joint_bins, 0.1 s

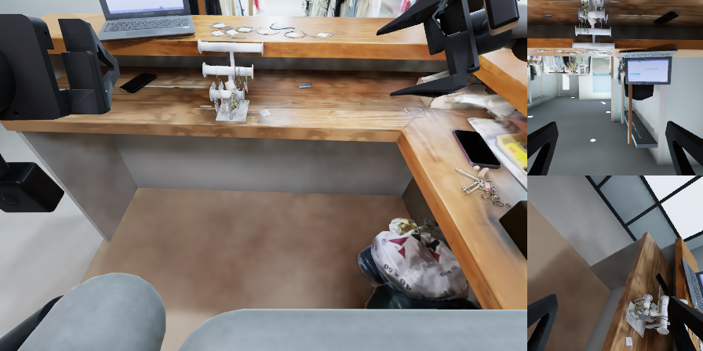R joints -28 77 -11 -116 44 -37 -69, 459 -129 335, 1 94 -35, 64 26 73, 89. L joints 36 67 127 -141 6 -67 -67, 320 258 382, 93 1 -37, -1 100 -1, 89. Torso joints 600. Base. Camera 66 61 491, 70 0 -71, 0 -100 0

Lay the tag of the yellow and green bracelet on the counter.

118 128 108 131 129 128 130 252 128 128 128 128 128 128 128 252 128 128 128 128
